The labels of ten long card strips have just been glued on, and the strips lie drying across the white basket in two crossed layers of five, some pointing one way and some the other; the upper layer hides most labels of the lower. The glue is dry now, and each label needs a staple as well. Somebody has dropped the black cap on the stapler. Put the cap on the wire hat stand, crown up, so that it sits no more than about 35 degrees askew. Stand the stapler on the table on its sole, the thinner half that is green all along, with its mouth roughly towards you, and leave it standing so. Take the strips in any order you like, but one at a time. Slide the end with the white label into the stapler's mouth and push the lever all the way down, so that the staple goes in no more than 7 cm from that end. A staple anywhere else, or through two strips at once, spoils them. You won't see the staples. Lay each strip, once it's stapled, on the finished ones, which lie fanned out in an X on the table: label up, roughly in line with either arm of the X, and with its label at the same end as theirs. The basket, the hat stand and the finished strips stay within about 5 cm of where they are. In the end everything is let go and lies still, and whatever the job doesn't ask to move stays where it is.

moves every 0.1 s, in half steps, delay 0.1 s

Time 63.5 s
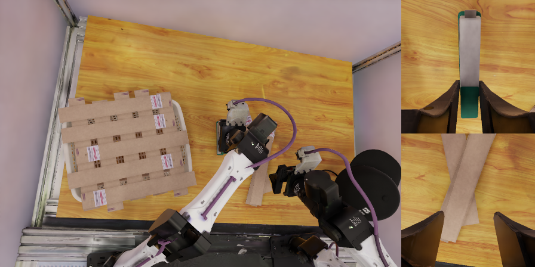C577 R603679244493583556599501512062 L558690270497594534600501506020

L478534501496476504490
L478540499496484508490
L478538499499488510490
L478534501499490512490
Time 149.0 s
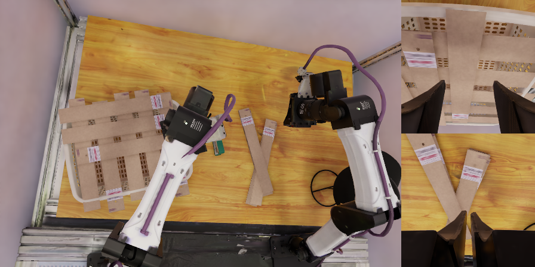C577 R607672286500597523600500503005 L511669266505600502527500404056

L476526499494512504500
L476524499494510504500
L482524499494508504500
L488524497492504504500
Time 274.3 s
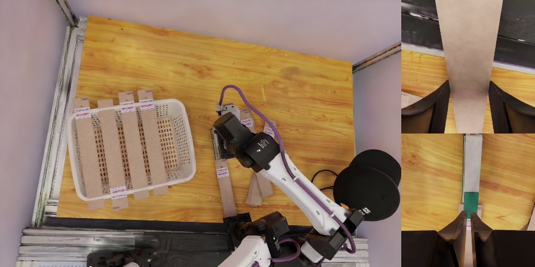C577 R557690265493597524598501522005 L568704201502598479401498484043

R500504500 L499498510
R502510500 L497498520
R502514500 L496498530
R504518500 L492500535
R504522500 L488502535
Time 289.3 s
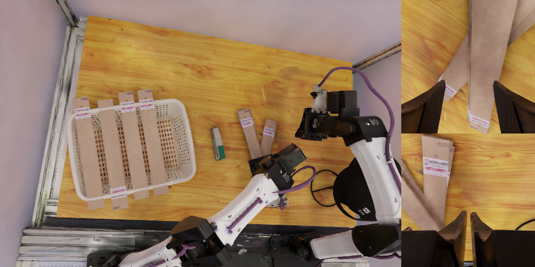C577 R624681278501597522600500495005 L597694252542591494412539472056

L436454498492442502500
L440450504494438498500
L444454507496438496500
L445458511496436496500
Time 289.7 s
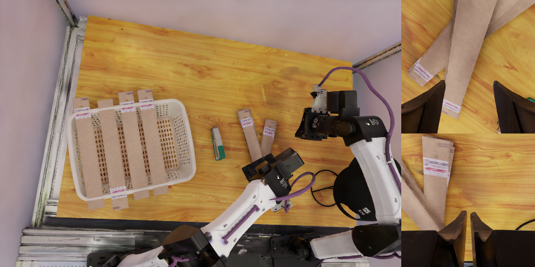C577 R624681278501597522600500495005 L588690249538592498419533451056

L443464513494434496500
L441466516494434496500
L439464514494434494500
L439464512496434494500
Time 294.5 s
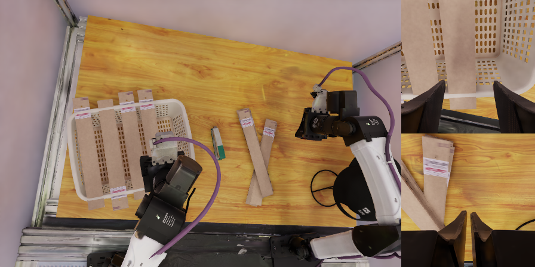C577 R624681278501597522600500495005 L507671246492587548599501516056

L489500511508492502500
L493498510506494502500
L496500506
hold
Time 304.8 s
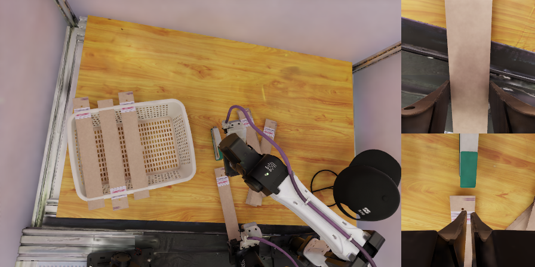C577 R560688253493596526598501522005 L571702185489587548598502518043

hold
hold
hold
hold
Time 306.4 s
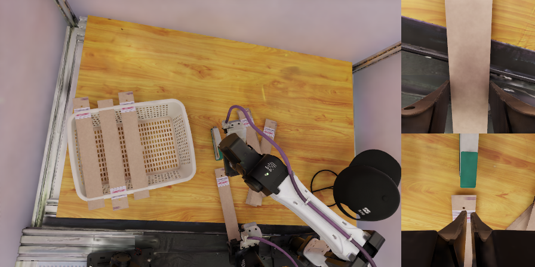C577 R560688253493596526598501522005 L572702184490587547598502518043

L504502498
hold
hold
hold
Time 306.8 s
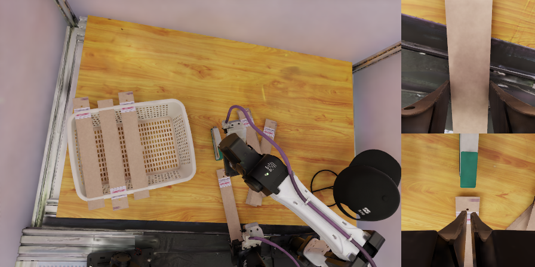C577 R560688253493596526598501522005 L573702184491588547598501518043

hold
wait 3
R495502518 L497494516
R490502537 L494490530
R492502535 L494490530
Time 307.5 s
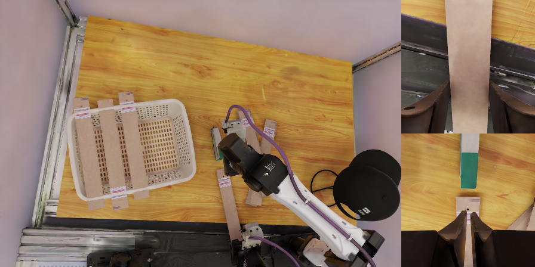C577 R559688254493596526598501522005 L573703184491588547599501517043

R498504532 L492490535
R508504528 L490490535
R506500532 L490490533
R509502523 L488490527
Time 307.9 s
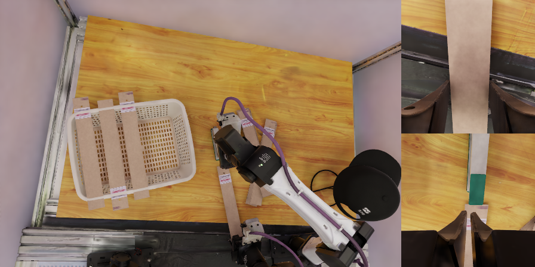C577 R555689260491596527598502522005 L573703188490588546599502517043

R513502515494500494500 L487492525
R513502511494500494500 L485494523
R511500513496500496500 L485494523
R513502513496500496500 L485494523
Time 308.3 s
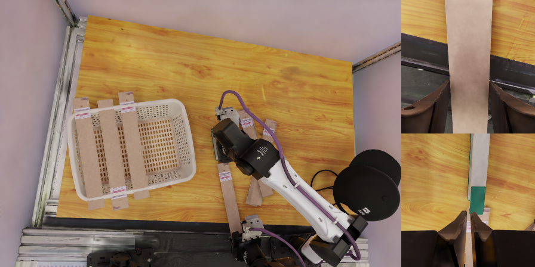C577 R555689263492596527598502522005 L573703189490588546599502516043

R515504513496500496500 L485494523
R513502515 L487492521
R513502509496500496500 L487490519
R514502503496500496500 L487488515
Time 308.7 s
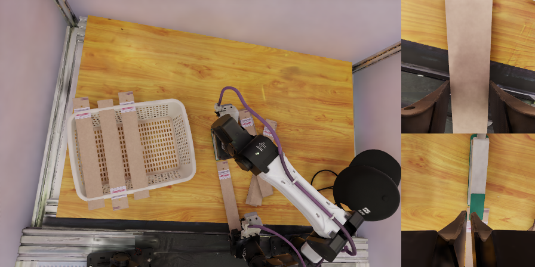C577 R554689266492596527598502522005 L573704191490588546599502516043

R516500499496500496500 L487488513
R516500497496500496500 L487488513
R516500497496500496500 L487486513
R516500497 L489484513
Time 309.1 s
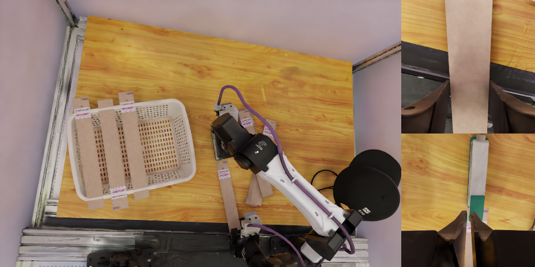C577 R554689266492596527598502522005 L572705191490588546599503516043

R512500499 L495484510
R508500500 L500488506
L500496504
hold
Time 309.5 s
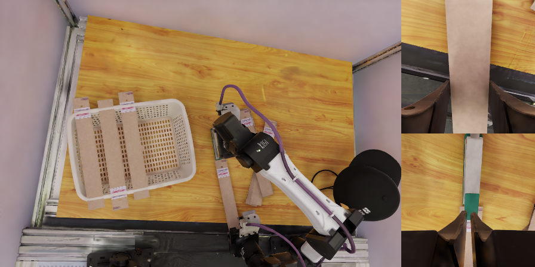C577 R556689266494596526598501521005 L571703192491588546599501517043

hold
hold
L498504500
L500504498
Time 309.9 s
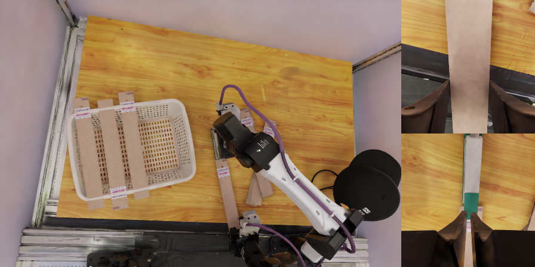C577 R556689266494597525598501522005 L571702193491588547599501517043

L500504498
L500504498
L500504498
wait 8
R500504500 L497502512
R502508500 L495500524
R502512500 L492502537
R502516500 L491502547
R504516500 L492502537
R506520498 L496500530
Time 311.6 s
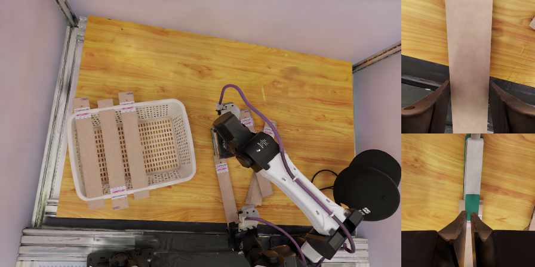C577 R556689266493596526598501522005 L570703197490588547598502518043

R508520496 L499498524
R508522494 L499498524
R508522494 L498498526
R508520496 L499498520
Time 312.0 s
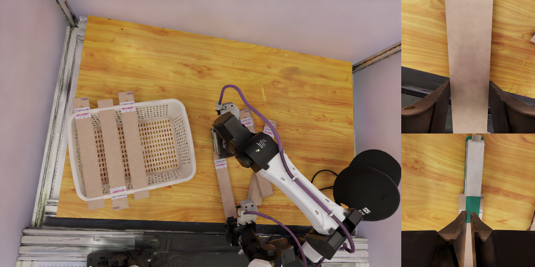C577 R556690266493596526598501522005 L569704201489588547598504517043

R508516496 L499502514502500498490
R508514496 L501504510504500498490
R508516494 L501510510506500498490
R508516494 L499510510506500498490
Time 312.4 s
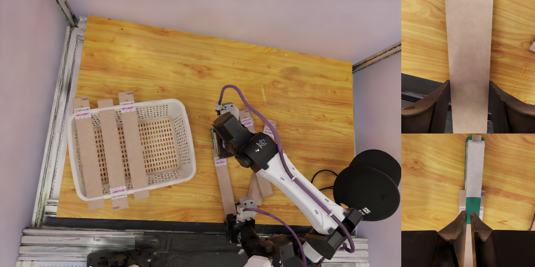C577 R556691266493596526598501522005 L569704202489587547598503517043

R508512496 L500508508
R504504498 L500504506
L502502506
L500502504
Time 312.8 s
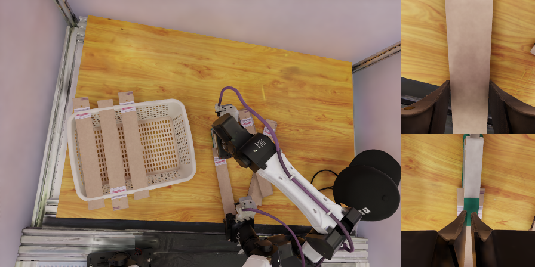C577 R556693266494597525598501522005 L569705203489587549598502517043

L500502504
R502496500 L498502502
R502496500
R502496500
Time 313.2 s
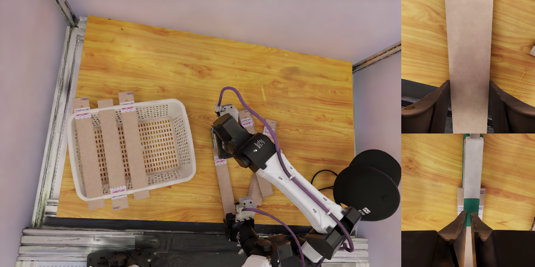C577 R557693266494597525598501522005 L569706203490587549598502517043

R500496500
R500496500
R500496500
R500496500
R500496500
R500496500
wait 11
R500506498
R502520498
R502532496
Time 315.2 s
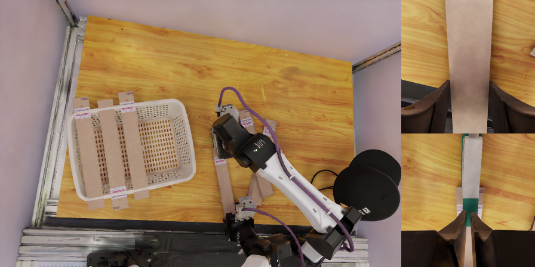C577 R557694265494597525598500522005 L569706204489586549598502517043

R500540498
R498548498
R500562496
R502572496
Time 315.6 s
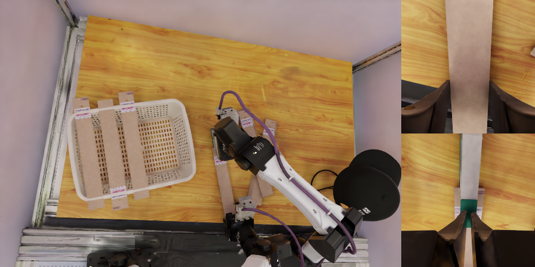C577 R558697264493596525598502522005 L569706204489586549598502517043

R502566500
R502572502
R504584500496500494500
R504594500496500492500
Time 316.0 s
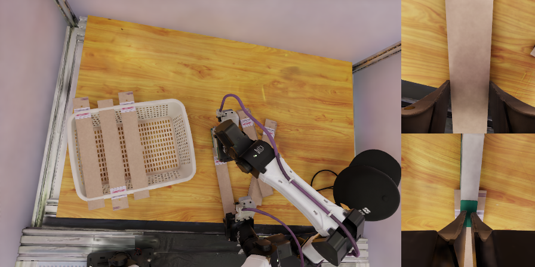C577 R558699264490596527597504522005 L569706204489586549598502517043

R504604500496500492500
R506614500493500490500
R506624500493500490500
R506626500493500490500
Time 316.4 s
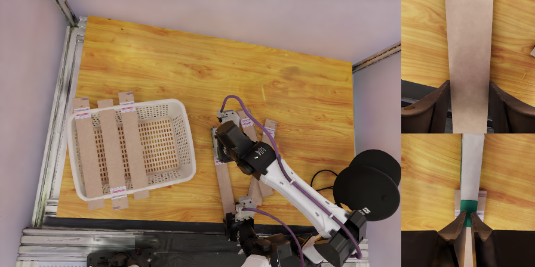C577 R558699264489595529597505522005 L569706204489586549598502517043

R506628502491500488500
R504632502491500488500
R504634502489500489500
R504636504489500487500
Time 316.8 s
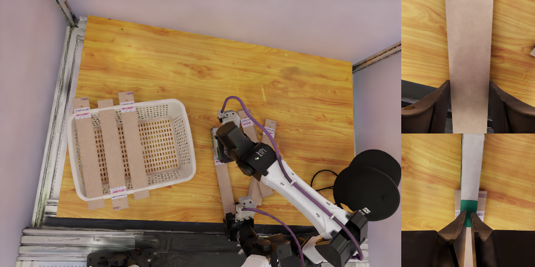C577 R558699264488595529597505522005 L569706204489586549598502517043

R504638504491500486500
R504640504491500488500
R504638506491500488500
R504642506491500488500
R504646506491500488500
R504644508491500488500
R502644508491502488500
R502644508491502488500
R503642510493502488500
R503644510493502488500
R503644510493502490500
R503646510493502490500
R503648510493502488500
R503648512493502488500
R503650512493502488500
R503650512493502490500
R503650512493502490500
R500500500500500500500
hold
R502514498
R502518498
R502520498
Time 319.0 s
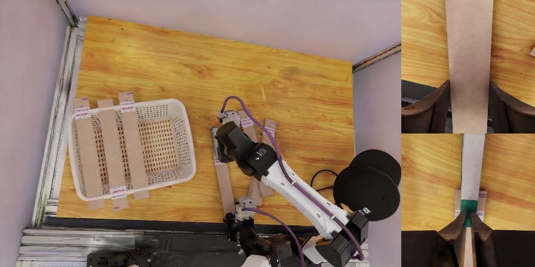C577 R558699264488595529597506523005 L569706204490586549598502517043

R502520498
R502520498
R502496498494500492500
R502472498489500487500
R515448491493502486500
R531440478497502488500
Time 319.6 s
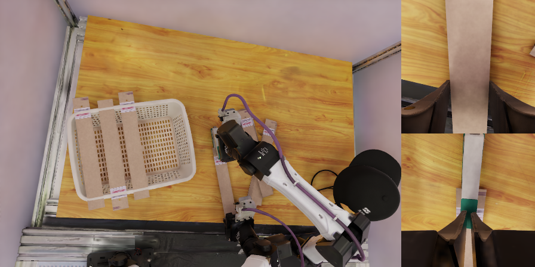C577 R557694265487595530597506523005 L569706204490586549598502517043

R546456465497504486500
R554436463505504490500
R554418469516506495500
R554420471520506497500
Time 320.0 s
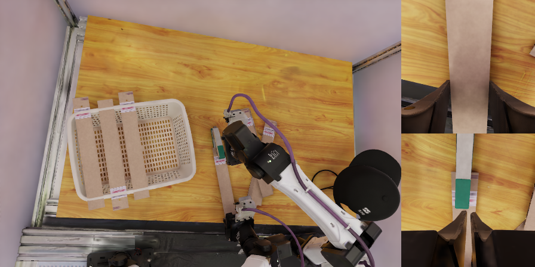C577 R561687261490595529597503522005 L569706204490586549598502517043

R556422473520506497500 L503498488
R555428475520508497500 L505494476
R553440477518508495500 L508492467498500500490
R555440477520508495500 L513490453
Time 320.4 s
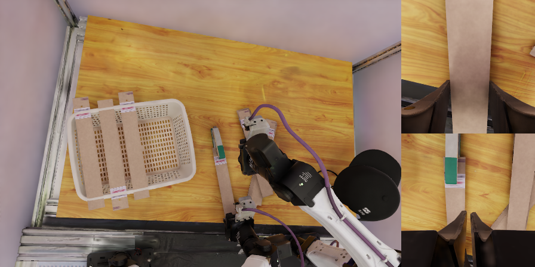C577 R569672256488591540598504521005 L569706203490586549598502518043

R557436477520508495500 L521486441496500498490
R551442479518508495500 L523486443
R553438479518508495500 L528488438
R555438479520508495500 L528494432494496502490
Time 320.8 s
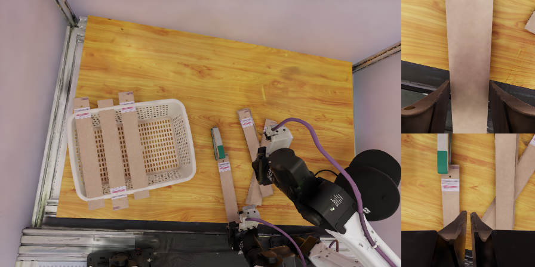C577 R576661252487586549598504519005 L572703196493587549599499516043

R551452479516508493500 L524498438494496504490
R553446479516508493500 L535496448494496506490
R553442479518508493500 L540494464495496510490
R547456483514506491500 L539494478495496510490
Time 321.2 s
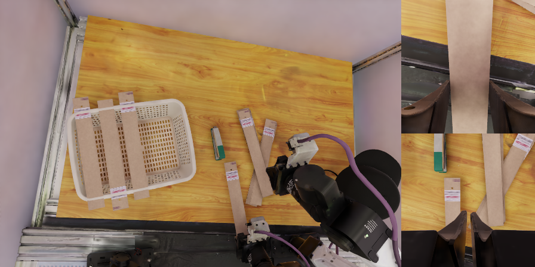C577 R582651248486581557598505517005 L579698189496587549599496516043

R549450483515506491500 L535494508496494508490
R549448483516506493500 L520498533498494508490
R543454485514506491500 L514504541498494508490
R541450488516508493500 L514508561500494506490
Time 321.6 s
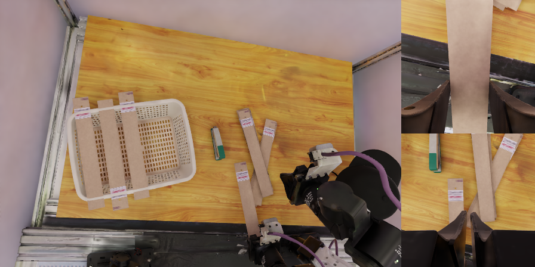C577 R588644245487577562599504516005 L586693190497587549598493517043

R541448490516508493500 L512512573502496504490
R540442492518508495500 L515514581504498502490
R538436492518506497500 L521514589506500500490
R536434492520506497500 L532514592508500496490
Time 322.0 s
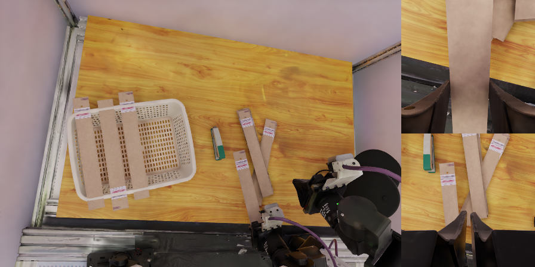C577 R593638241489573567599502514005 L587691201496587549597493522043

R536436492518506497500 L540512594508500494490
R536442494516506495500 L540514594510500493490
R534446494516506495500 L542514596510500493490
R532448494514508495500 L540516596510502493490
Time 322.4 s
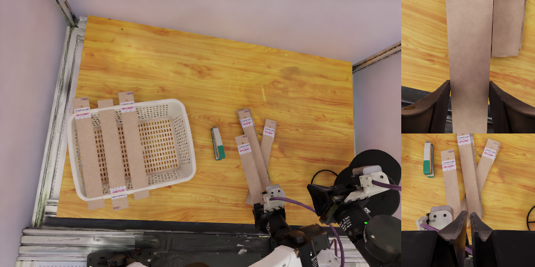C577 R598630239488568572599503514005 L591690216499586551596487524043

R530454496514508495500 L542516596510502491490
R524458499512506495500 L540518594508500492490
R520466501510506495500 L539516586508500494490
R514472503508506496500 L536518564506502496490
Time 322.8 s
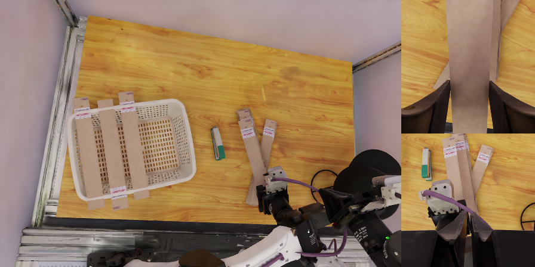C577 R602625236489564576599502513005 L595689232503584554595480526043

R512472505508506496500 L529524552506502498490
R510474505508504496500 L525528543504504498490
R510474505508504498500 L526528541
R510474507508504498500 L526528541504502496490
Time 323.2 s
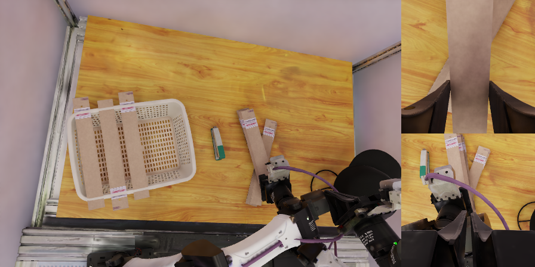C577 R603623236490563577599501512005 L597689238504583555594478525043

R508476508508504498500 L524528533
R507478510508504498500 L521534521
R507480510506506498500 L521538513
R507480510506506498500 L521540511
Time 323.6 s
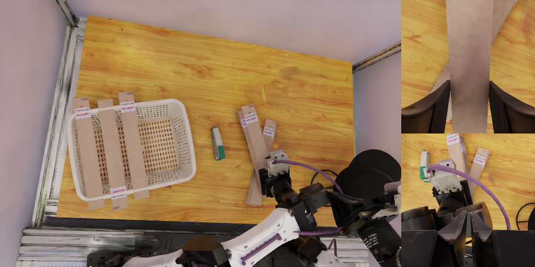C577 R604622235489562577599501512005 L598690241505583556594477526043

R507478510506506498500 L519546509
R507478510506506498500 L515552509
R507480510506506498500 L510554507
R505482510506506498500 L506554506
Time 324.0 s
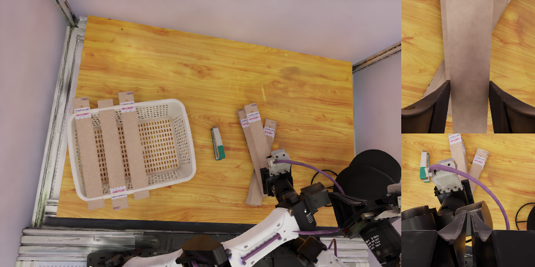C577 R604621235490562578599501512005 L600690242507582557593474525043

R505484512506506498500 L506552504
R503484512506504498500 L504550502498500504515
R503484512506504498500 L504550502496500504515
R501486510504504498500 L504550502496500506514
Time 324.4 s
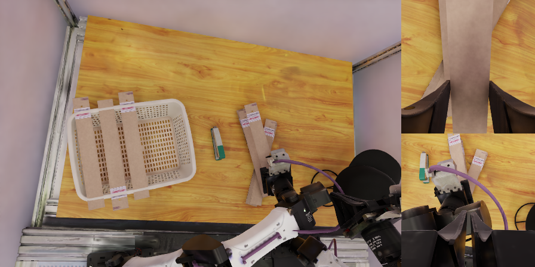C577 R605620235490561579599501511005 L600691242507582557593474525055

R500492508 L504540502
R498500506 L504524502
R498504502 L506498504
L508478504502500494500
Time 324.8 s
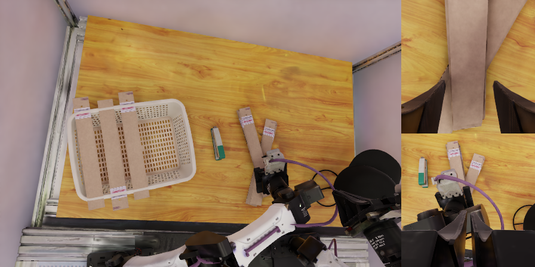C577 R605619236492560580600500510005 L599699242503583555595480525056

L510476503504500492500
L508478502502500494500
L506480502
L502482500
